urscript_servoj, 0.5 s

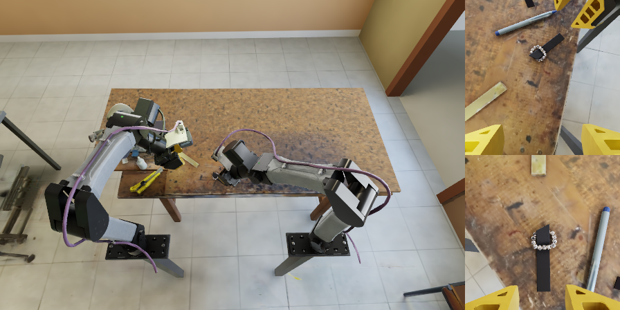R joints 53 91 54 -17 0 0, 238 9 101, 35 48 -81, 80 -60 -1, 25. L joints -15 81 72 -67 31 56, 250 156 198, 6 -55 -83, -97 -24 9, 45. Camera -182 -5 947, 50 -1 -86, -2 -100 1
servoj([0.9272, 1.5844, 0.9498, -0.3028, -0.0043, 0.0018]) # right
rq_move(187) # right
servoj([-0.2593, 1.4159, 1.2552, -1.1753, 0.5447, 0.9827]) # left
rq_move(131) # left

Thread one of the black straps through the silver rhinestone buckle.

halt
